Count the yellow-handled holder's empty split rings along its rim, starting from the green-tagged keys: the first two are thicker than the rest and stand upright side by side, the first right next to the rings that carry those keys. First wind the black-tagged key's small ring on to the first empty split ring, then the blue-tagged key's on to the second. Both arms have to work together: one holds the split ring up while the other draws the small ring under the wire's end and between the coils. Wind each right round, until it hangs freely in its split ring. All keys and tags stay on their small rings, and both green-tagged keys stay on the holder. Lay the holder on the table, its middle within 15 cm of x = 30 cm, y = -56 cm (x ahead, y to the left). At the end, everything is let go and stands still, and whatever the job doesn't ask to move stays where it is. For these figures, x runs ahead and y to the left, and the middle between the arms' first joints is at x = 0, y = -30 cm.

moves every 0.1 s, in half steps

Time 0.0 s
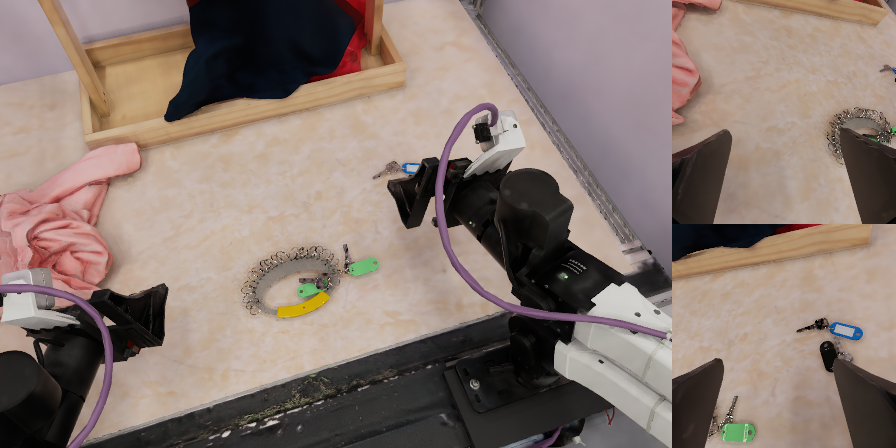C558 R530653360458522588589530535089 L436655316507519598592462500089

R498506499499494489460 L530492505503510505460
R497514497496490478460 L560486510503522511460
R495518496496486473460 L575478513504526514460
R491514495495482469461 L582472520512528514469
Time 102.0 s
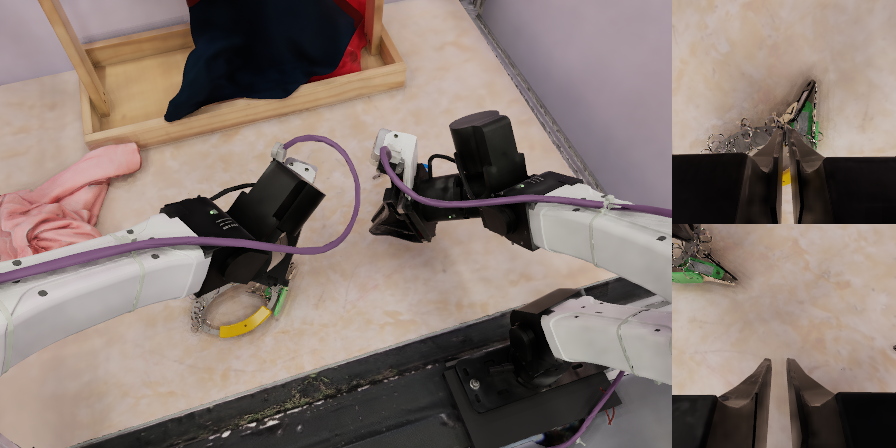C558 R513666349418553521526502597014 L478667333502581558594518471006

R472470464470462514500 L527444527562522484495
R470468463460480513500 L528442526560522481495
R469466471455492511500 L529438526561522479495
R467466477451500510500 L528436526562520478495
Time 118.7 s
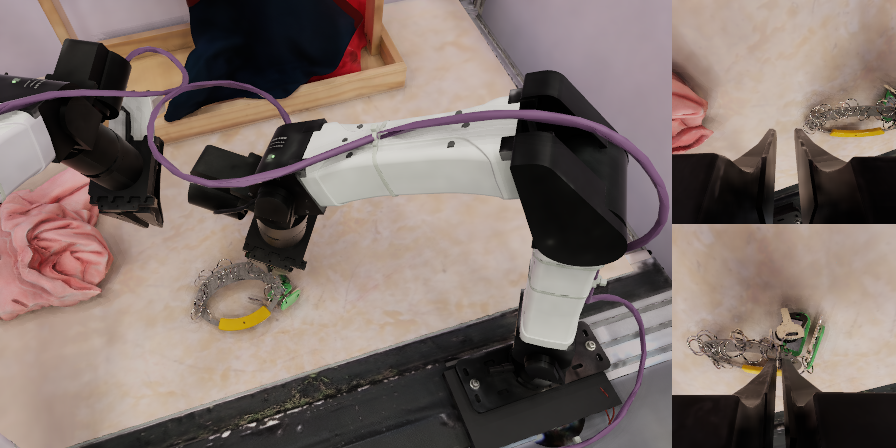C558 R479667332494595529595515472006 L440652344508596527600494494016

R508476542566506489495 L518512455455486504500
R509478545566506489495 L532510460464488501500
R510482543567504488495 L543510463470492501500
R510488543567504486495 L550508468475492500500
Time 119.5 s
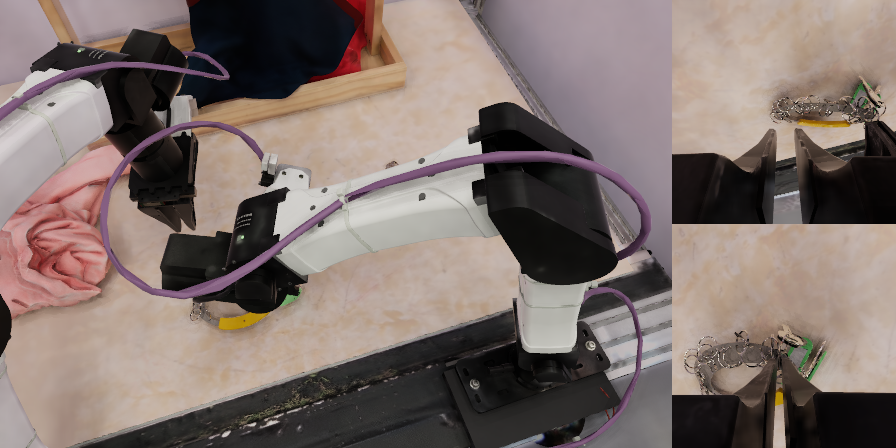C558 R478667333500574567598514484006 L451654344506599511600493503016

R508484540569494488495 L552508476477490499500
R507482538569492486495 L550508476477490499500
R508478536567490486495 L550508476477490499500
R506474535568488484495 L550508474477492499500
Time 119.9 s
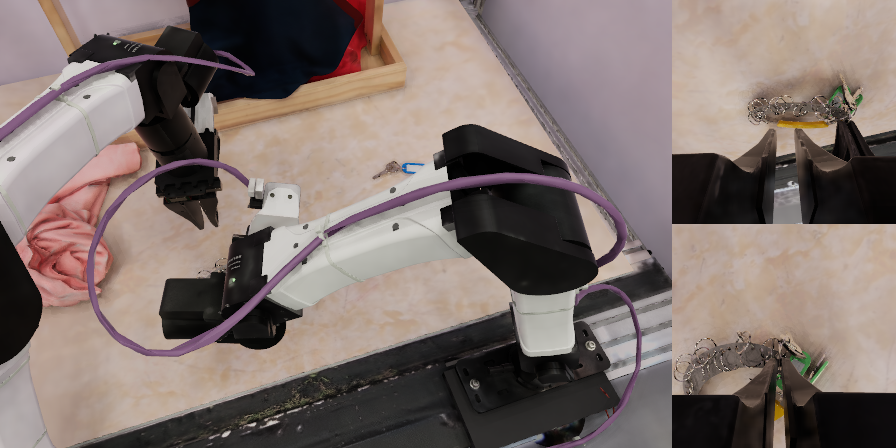C558 R478669334500559581599510493006 L459654346506600508600493507016

R506474533565484481495 L553508473475492498500
R505472531565482479495 L553508473475492498500
R504470528564480476495 L553508471475492498500
R502468526564480476495 L552508468475492498500
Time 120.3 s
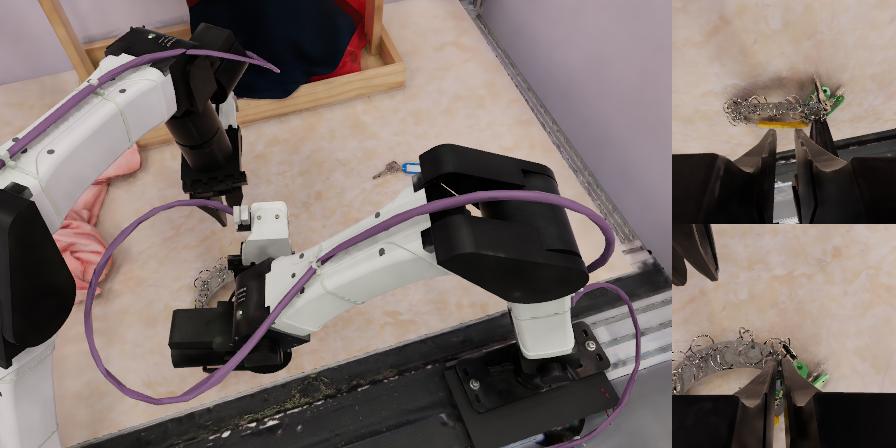C558 R478670335496543590600500505006 L466655348506600504599493511016

R503468524556486482495 L549510465475494498500
R503464524548492488495 L545512464477496499500
R502460521537498495495 L532512464479496500500
R506462521532502498495 L526512464481498500500
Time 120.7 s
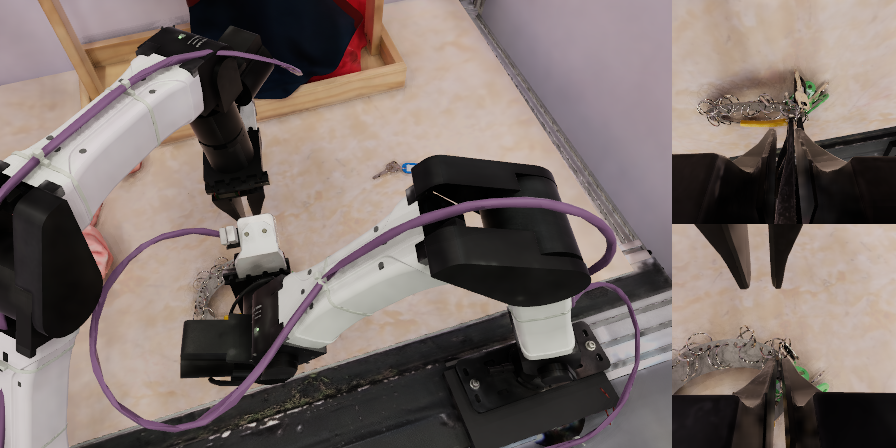C558 R477670335491534594599493513006 L472657347507600501599493513016

R511466518527504500495 L524510465484498499500
R514468517527504502495 L523510467485498500500
R516470516525506502495 L525512468485500500500
R514468515523506501495 L520510471485500500500
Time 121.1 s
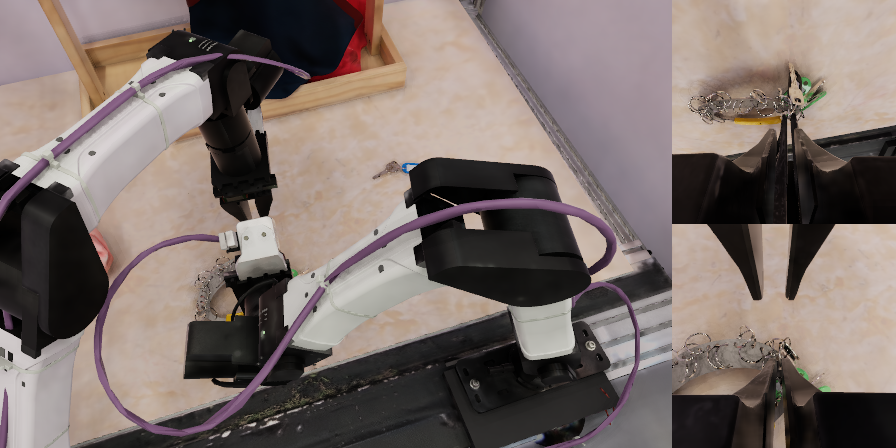C558 R478670336490530595599491513006 L475657346507600500599493514016

R508464513520506504495 L519514473485500500500
R507468511515506505495 L519512474487500500500
R506474508513504504495 L519510474488500498500
R505480506508504502495 L517508474488502498500
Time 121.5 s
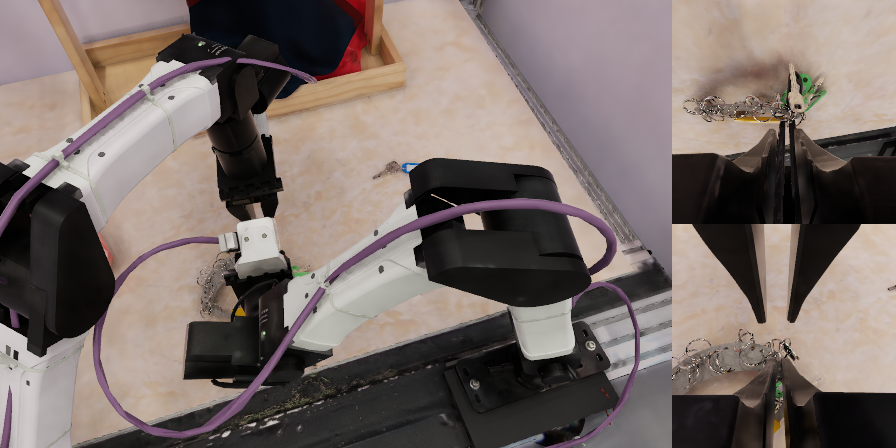C558 R478667337492524597599491511005 L476659346506600499599494514016

R503486503 L514506477488502498500
R501492503 L509506478488500498500
R500494500 L509506478490500499500
L507504477488500498500
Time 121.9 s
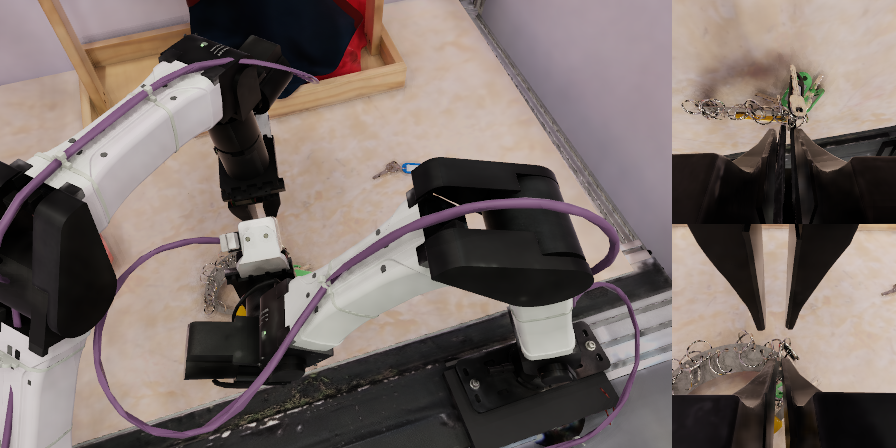C558 R479666338493522597599490510006 L477659346507600499599493514016

L507506477490502499500
R496500499 L504506480489502501500
R494500500 L500504485493500502500
R494500500 L497500489
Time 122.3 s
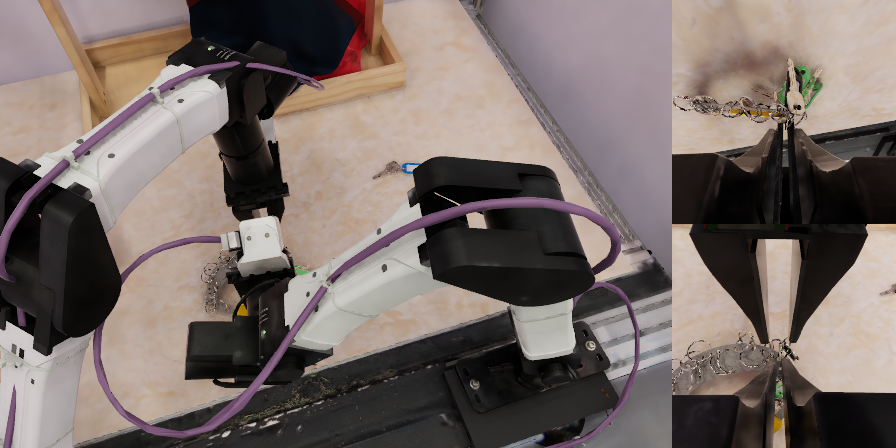C558 R479666338493522597599490509005 L478660344507600495599493514016

R494500500 L497498497
R496502499 L496496499
L497496501
R498504499 L497496501
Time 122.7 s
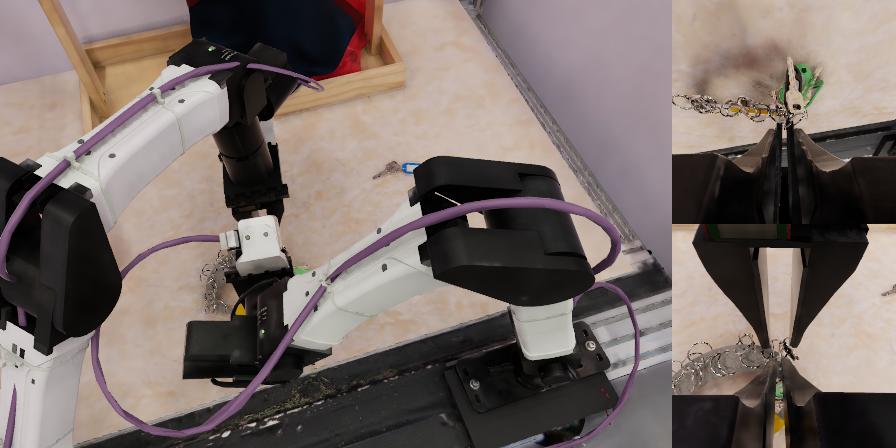C558 R479665338493522597599491509005 L478660343507600494599494514016

R500504500 L499496502
R500504500 L499496502
R500504500 L499496502
R500504500
R500504500 L499496502
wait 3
R500504500
R500504500
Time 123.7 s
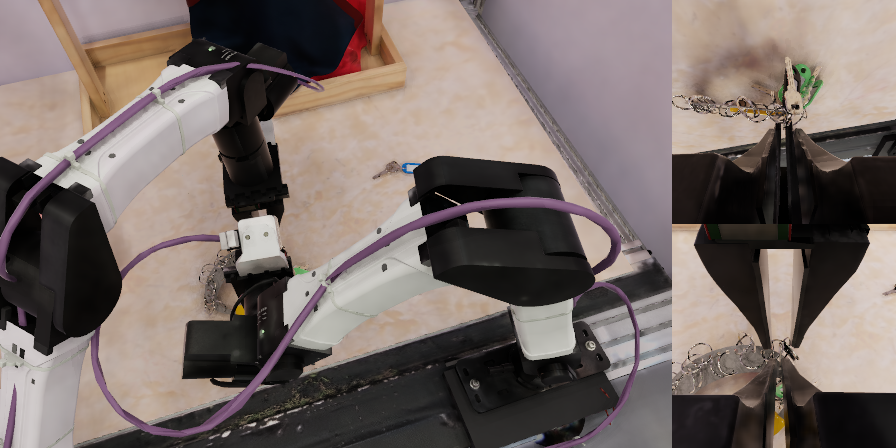C558 R478665338492522597599492509005 L478660343507600494599494514016

R502504501
R502504501
R502504501 L498498506502510494494
R503504499 L499498510501520490494
R503504499 L498498512502530486500
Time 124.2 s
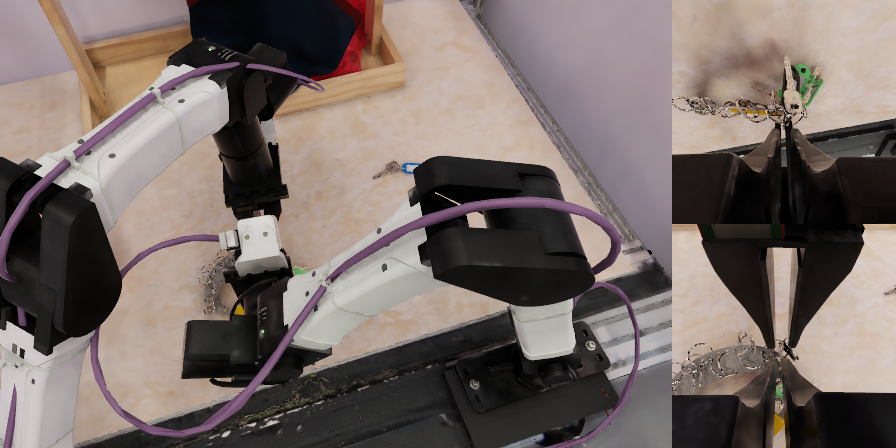C558 R478665338492522597599492510006 L478659343508600495599493511011

R503504499 L502498513502536482500
R504502501 L503502511502540480500
R504502501 L502506513500540479500
L502510513500540479500
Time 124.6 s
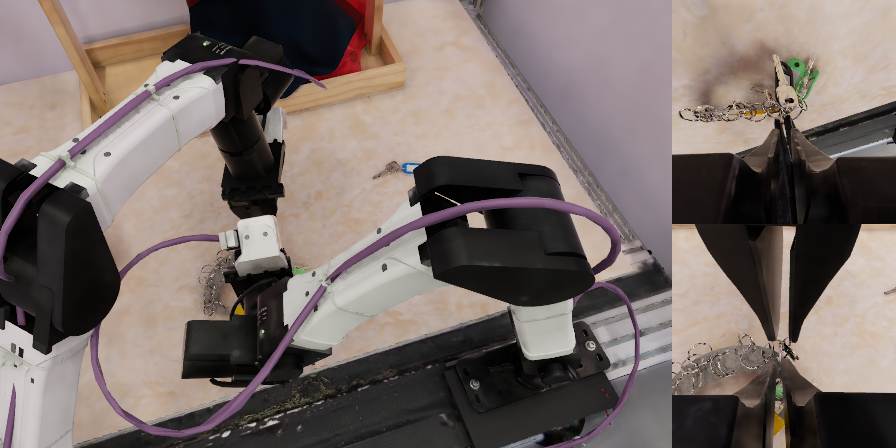C558 R478665338492523597599492510006 L478658344514599494599486494010

L505510516501542477500
L506514514498540479500
L506520514498538480500
L503522509496526486500
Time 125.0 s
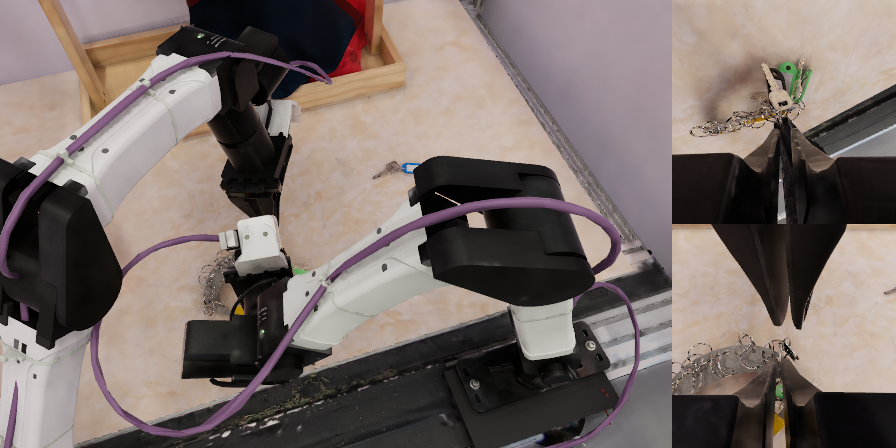C558 R478665338492523597599492510006 L479657346521598494595478478010

L499522502494518492500
L498518499494510494500
L497518501493506496500
L499518502493506496500
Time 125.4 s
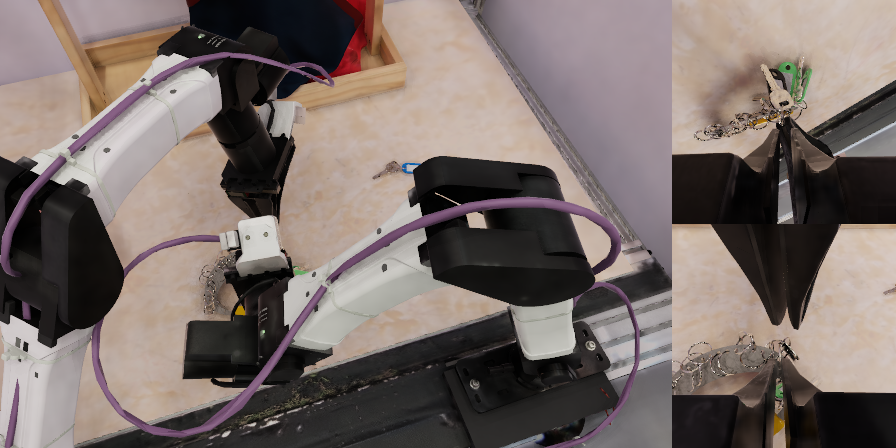C558 R478666338492523597599492510006 L479657346522597493594477473010

L499518502493504496500
L497518501493504496500
L498512499
L498504499
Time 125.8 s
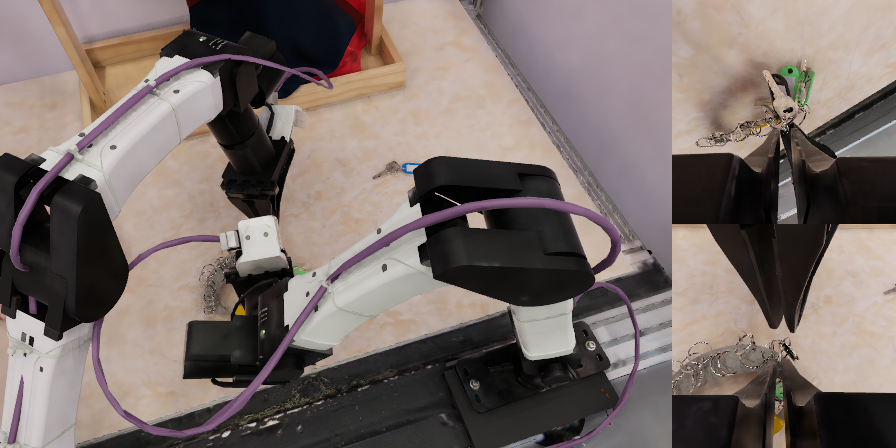C558 R478666338492523597599491510006 L479659346524597490593475473010

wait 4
L504504499
L509508499
L509508499
L508512496
L507516498
L508520496
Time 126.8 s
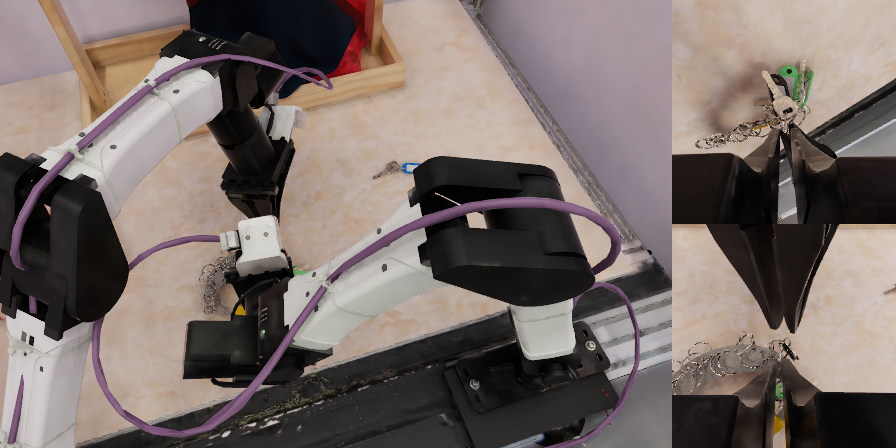C558 R478666338492523597599491510006 L479659346524596490592474472010

L509524497
L509524497
L511518499
L511516499
